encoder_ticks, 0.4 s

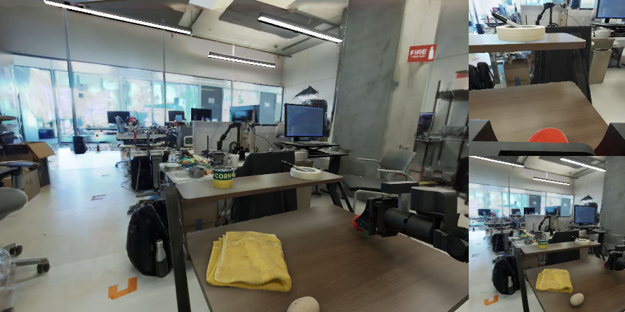R joints -10 180 140 31 0 0, 732 -131 39, 97 -17 -16, -17 -98 0, 41. Camera 361 471 342, 90 -40 -18, -40 -92 3
1932,4101,3643,2400,2046,2047,41

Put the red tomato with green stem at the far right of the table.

1940,4134,3684,2391,2042,2049,37
